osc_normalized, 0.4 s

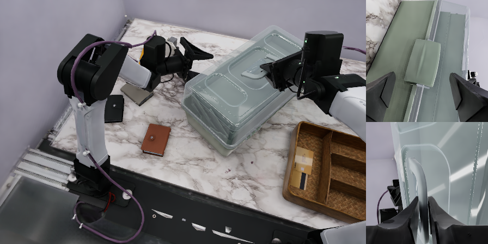R 412 -79 217, 77 33 -54, -34 -51 -79, 12. L 461 111 121, 67 -71 -19, 18 -10 98, 79. Camera -119 0 714, 49 16 -85, 30 -95 -1

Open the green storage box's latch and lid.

[-0.009, 0.004, -0.001, 0.011, 0.013, 0.006, 1.00, 0.000, 0.000, 0.000, 0.000, 0.000, 0.000, -0.95]
